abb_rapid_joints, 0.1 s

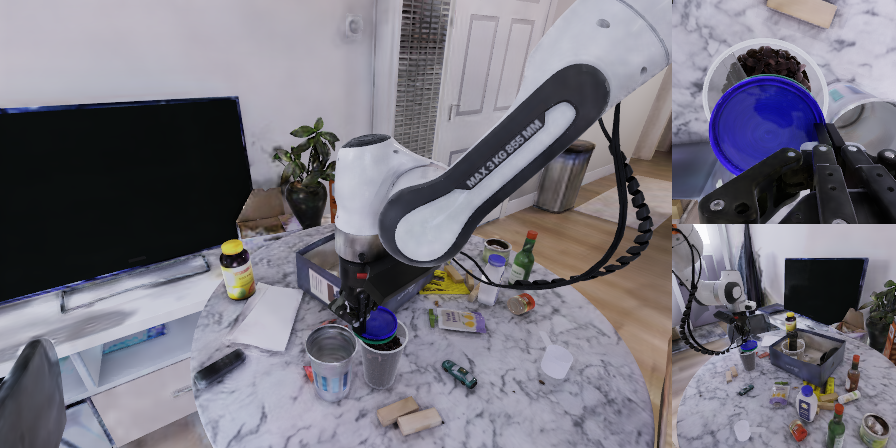R joints 17 31 8 -107 -8 139 34, 585 263 150, 0 0 -100, 9 100 0, 4. Camera 291 609 589, 64 -63 -45, -70 -71 -1
MoveAbsJ [16.6,31.3,8.1,-106.7,-8.2,139.0,33.9], vmax, fine, tool0;
g_MoveTo 3.7;

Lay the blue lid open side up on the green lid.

MoveAbsJ [16.6,31.3,7.9,-106.8,-8.3,139.4,34.2], vmax, fine, tool0;
g_MoveTo 0.0;
